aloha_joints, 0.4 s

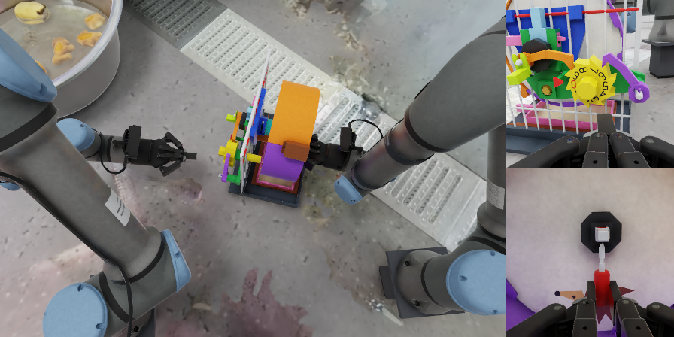R joints -57 -132 -137 -90 -129 -161, 404 -76 152, 31 95 2, 90 -29 -33, 14. L joints -60 -126 -126 -96 37 -190, 383 203 165, -10 -99 -14, -99 11 -3, 1. Camera 43 84 973, 34 -6 -94, -8 -100 3
[-1.042, -2.191, -2.193, -1.668, 0.642, -3.311, 0.01, -0.993, -2.309, -2.383, -1.568, -2.246, -2.807, 0.16]

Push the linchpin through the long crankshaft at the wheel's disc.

[-1.042, -2.191, -2.193, -1.668, 0.642, -3.311, 0.00, -0.996, -2.296, -2.383, -1.581, -2.248, -2.809, 0.00]
